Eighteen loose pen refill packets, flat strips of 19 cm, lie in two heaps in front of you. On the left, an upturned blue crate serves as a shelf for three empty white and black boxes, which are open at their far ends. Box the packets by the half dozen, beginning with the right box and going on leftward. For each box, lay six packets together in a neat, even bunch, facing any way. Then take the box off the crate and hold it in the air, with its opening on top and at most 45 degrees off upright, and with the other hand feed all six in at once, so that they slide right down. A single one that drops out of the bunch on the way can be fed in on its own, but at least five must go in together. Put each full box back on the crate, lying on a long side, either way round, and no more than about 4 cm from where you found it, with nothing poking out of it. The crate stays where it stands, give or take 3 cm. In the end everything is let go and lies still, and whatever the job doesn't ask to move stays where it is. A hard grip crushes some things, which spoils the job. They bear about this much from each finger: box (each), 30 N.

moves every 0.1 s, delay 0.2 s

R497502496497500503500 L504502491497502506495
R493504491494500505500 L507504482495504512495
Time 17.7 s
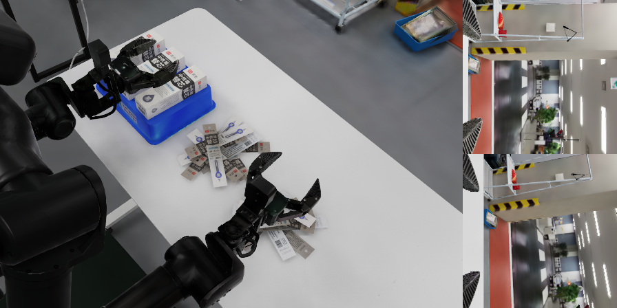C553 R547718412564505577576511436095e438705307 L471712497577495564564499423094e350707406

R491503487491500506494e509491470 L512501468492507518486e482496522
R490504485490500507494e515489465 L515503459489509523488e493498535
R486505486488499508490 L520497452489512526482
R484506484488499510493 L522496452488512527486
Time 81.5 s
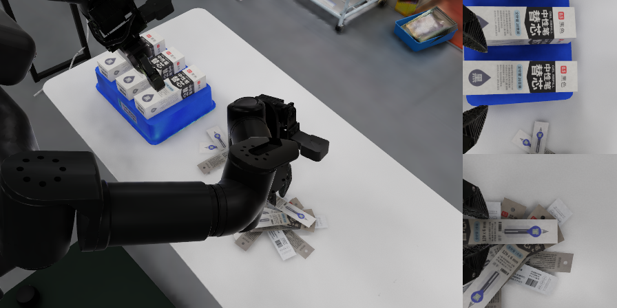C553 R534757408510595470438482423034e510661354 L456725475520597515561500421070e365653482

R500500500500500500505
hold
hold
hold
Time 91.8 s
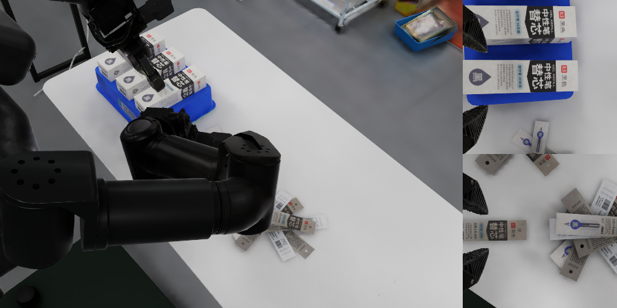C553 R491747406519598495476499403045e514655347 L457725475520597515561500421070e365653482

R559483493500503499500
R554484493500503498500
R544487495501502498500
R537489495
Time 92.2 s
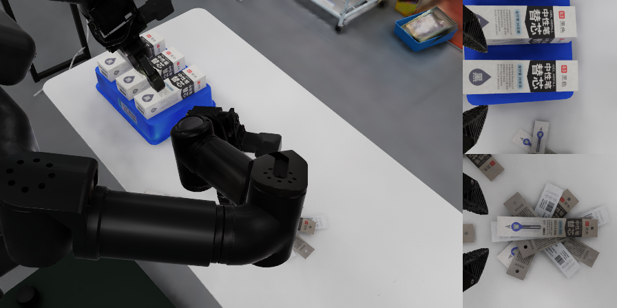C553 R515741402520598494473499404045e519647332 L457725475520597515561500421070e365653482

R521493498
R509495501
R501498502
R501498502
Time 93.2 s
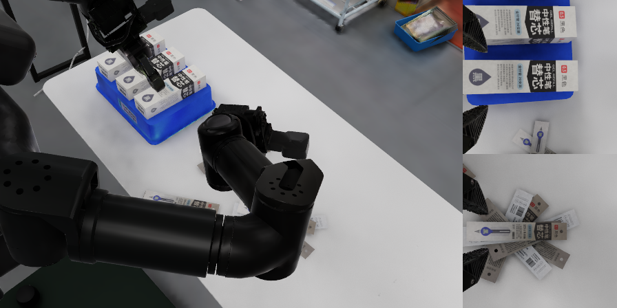C553 R522739401521598494472500404045e519644327 L457725475520597515561500421070e365653482

hold
R509508497500501502500
R517516495501501504500
R526525491501501505500
R529530489501501505500
R526530489500501504500e495520491
R519528491500501503500e494523494
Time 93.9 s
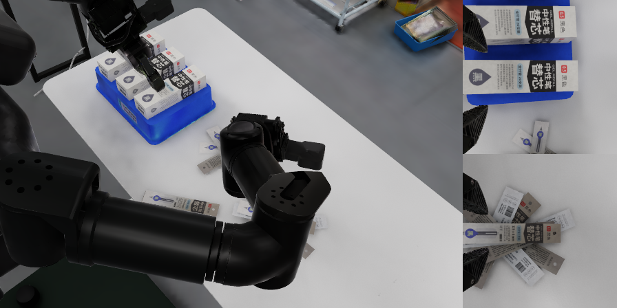C553 R531747399514599497472501404045e519647324 L457725475520597515561500421070e365653482

R508524495
R503519496
R499512499
R499507499e497511499
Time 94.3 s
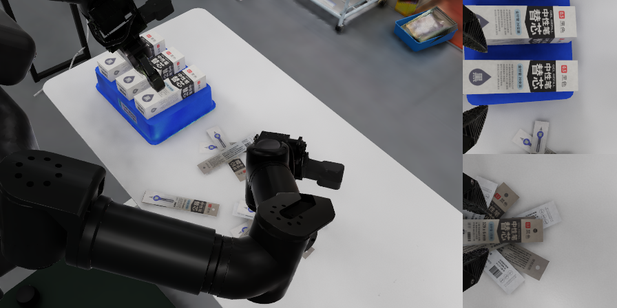C553 R537756397512599497471500404045e517652322 L457725475520597515561500421070e365653482

R499504499499499500483e497511498
R497503500500500501483
R498502500500500501486
R498501500500500500494
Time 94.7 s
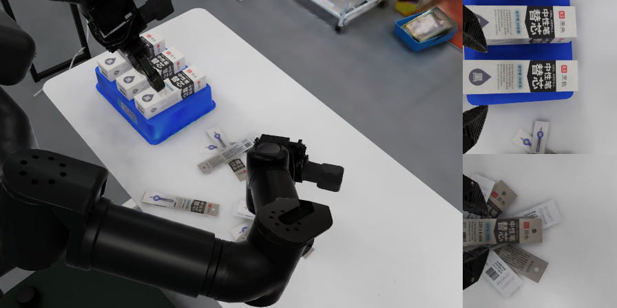C553 R537757397512599496471500404034e517655322 L457725475520597515561500421070e365653482

R498502499500500500495
R498502499500499500495
R499501499500500500505
hold
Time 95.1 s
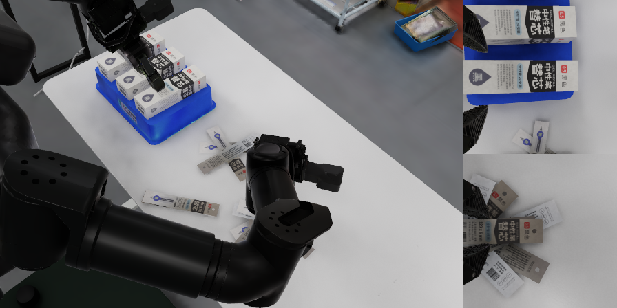C553 R537757397512599497471500404034e517655322 L457725475520597515561500421070e365653482

hold
hold
hold
R499489500
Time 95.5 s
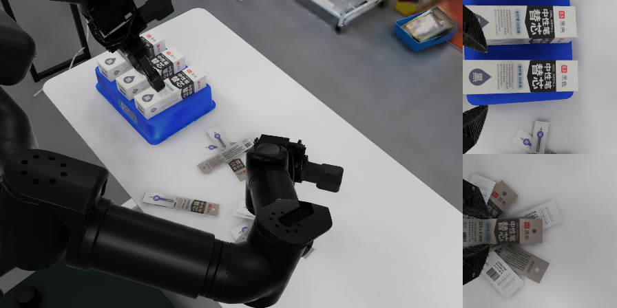C553 R536757396511599496471500404034e517654322 L457725475520597515561500421070e365653482

R498478500
R482473507500499499500
R465476513501498497500
R447488516501497497500
R440497515500497498500
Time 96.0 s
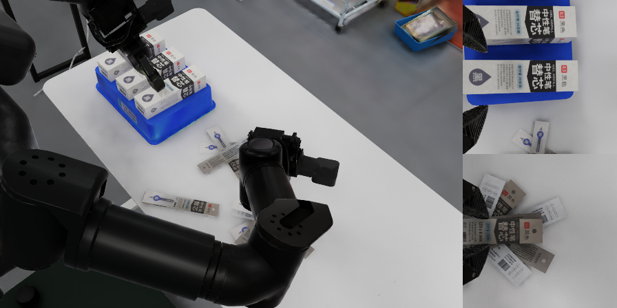C553 R529750397513599495472499404034e517654322 L457725475520597515561500421070e365653482

R435503514499497498500
R436504513500497498500
R437504513500497498500
R440503512499497498500
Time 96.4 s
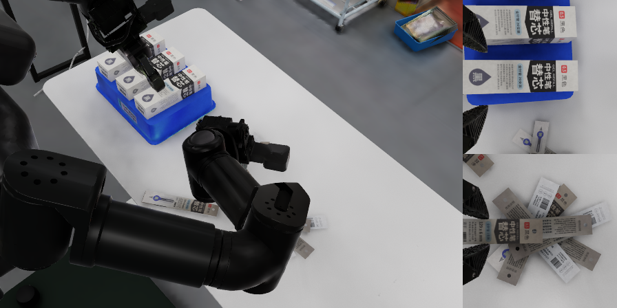C553 R505749403517598496474500403034e515659332 L457725475520597515561500421070e365653482

R446504511499497499500
R453505510500497499500
R468512507e488502535
R479519504500499499500e489501528
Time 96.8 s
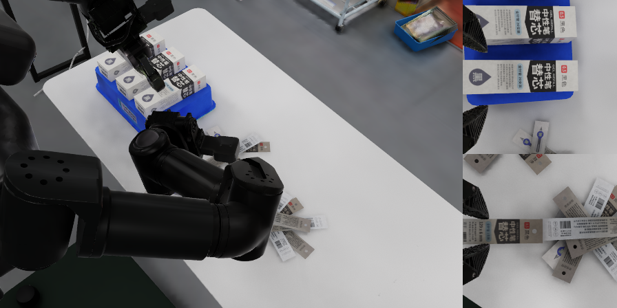C553 R482752408519598495477500403034e510665348 L457725475520597515561500421070e365653482

R496516504
R501514502
R502509500
R501505500
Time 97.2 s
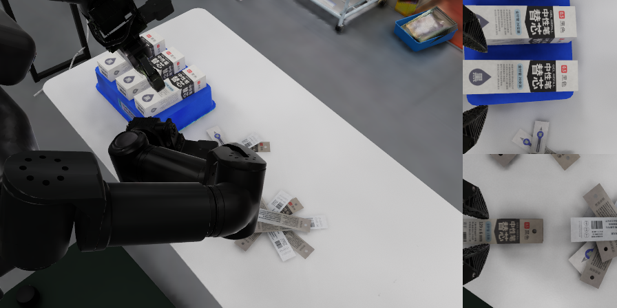C553 R479758409520598496478500403034e507666354 L457725475520597515561500421070e365653482

R501501502500500499514e501492508
R501499502500500499513e501490509
R503496504500499499510
R504497503
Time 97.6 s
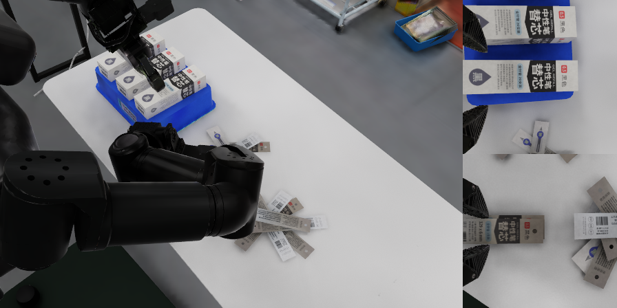C553 R478760408520598495477499403042e506666355 L457725475520597515561500421070e365653482

R503498503
R502498502
R502498502
hold
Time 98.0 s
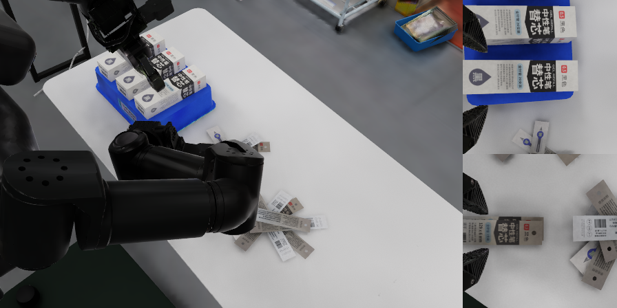C553 R479759408521598495478499403045e507665356 L457725475520597515561500421070e365653482

hold
hold
hold
R500490500 L508500492500500500494
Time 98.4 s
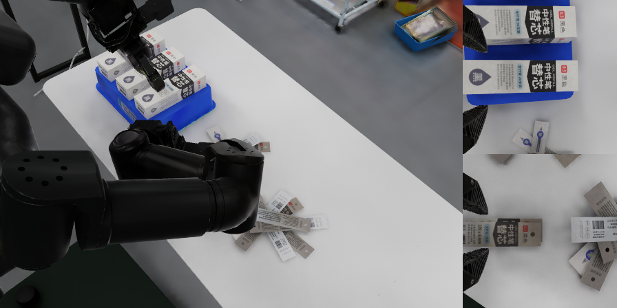C553 R479759409521598495478500403045e508664355 L457725475520597515561500421070e367653482

R501479499 L516500483500500500494
R515472492501491501500 L529501467500501500484
R527471484500482502500 L537502459500501500487
R540476475499478502500e530453445 L543511455498502501485e550503492
R542482473500476502500e523453439 L544518458498503501490e553501489
